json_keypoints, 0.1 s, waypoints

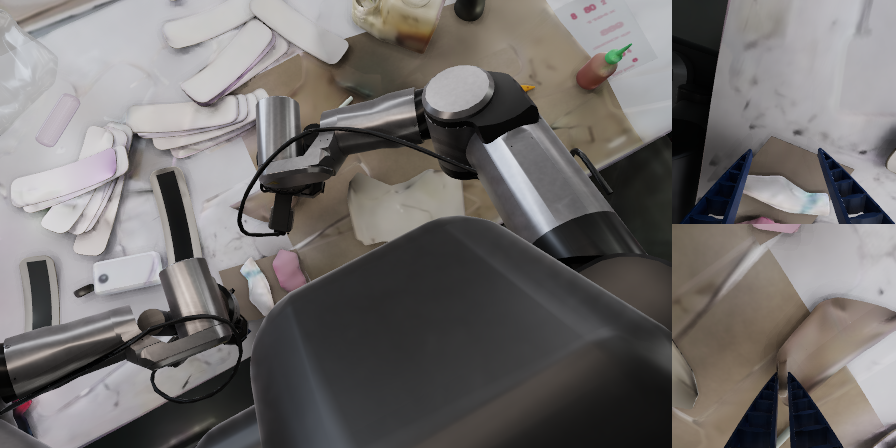R 374 -37 40, 0 0 -100, 58 81 0, 8. L 202 199 43, -5 14 -99, 95 32 0, 63. Camera 138 -11 905, 15 -8 -99, -46 -89 0
{"right": {"points": [374.0, -37.5, 160.3, 366.2, -48.8, 40.2, 382.5, -25.8, 40.3]}, "left": {"points": [208.0, 181.4, 161.9, 241.4, 212.1, 43.3, 162.7, 185.1, 43.3]}}

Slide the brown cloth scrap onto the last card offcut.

{"right": {"points": [321.8, -111.0, 159.0, 315.1, -118.8, 39.1, 328.3, -103.7, 39.0]}, "left": {"points": [209.0, 180.2, 161.8, 242.5, 211.7, 43.4, 163.5, 185.1, 43.3]}}
